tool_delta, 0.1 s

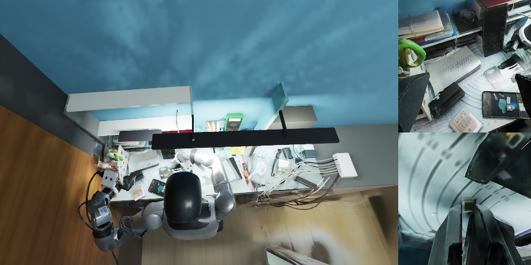R -129 1033 315, -25 94 24, -71 -1 -70, 11. L -323 788 166, 25 58 77, 95 -1 -30, 82. Camera 1046, 0 91 42, 100 1 0

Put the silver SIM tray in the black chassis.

R506497501501502501499 L500500500
